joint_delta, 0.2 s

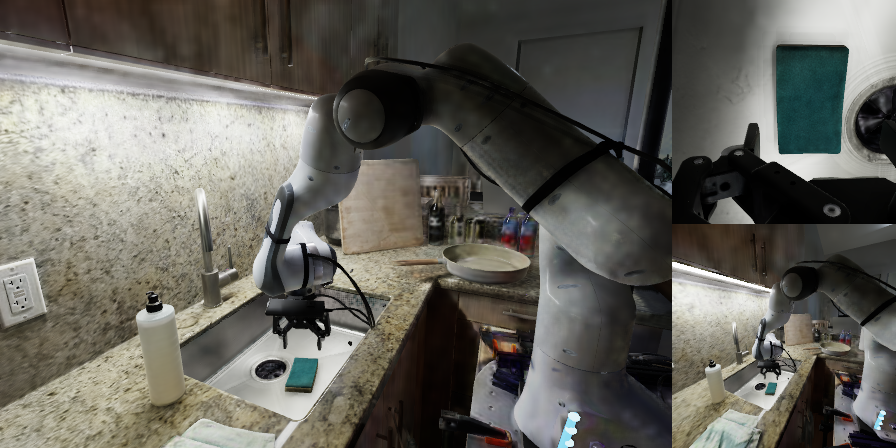R joints 8 46 -19 -115 35 156 34, 554 -135 -68, -1 1 -100, 95 33 0, 87. Camera 125 546 476, 42 -87 -25, -90 -43 -2

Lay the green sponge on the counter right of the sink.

R493518507515504506496501
